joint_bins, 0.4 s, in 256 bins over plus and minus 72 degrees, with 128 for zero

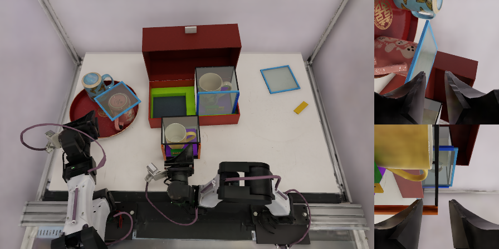R joints 85 120 46 69 82 -85, 201 19 123, 100 6 -1, 1 1 100, 38. L joints 19 42 18 9 0 -89, 301 368 183, 91 28 -31, 30 9 95, 28. Camera -174 9 981, 49 2 -87, 1 -100 -1

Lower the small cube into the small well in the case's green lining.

124 130 129 133 120 125 112 128 128 128 128 128 128 83
